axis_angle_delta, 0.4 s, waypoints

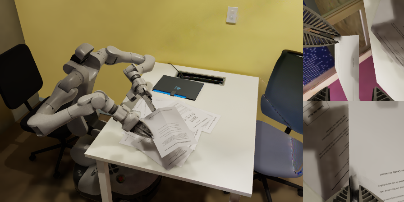R 525 -299 153, 71 24 -67, 57 37 73, 8. L 493 -150 196, 70 -66 -29, 19 56 -81, 53. Camera 932 -1404 1175, -28 78 -56, 94 34 0

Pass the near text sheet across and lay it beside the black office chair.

right position: 0.0 0.0 0.0; rotation: -0.42 -0.48 -0.77 0.1; gripper: 0.0
left position: 0.4 -0.4 -0.1; rotation: -0.17 0.90 -0.40 0.3; gripper: 5.4
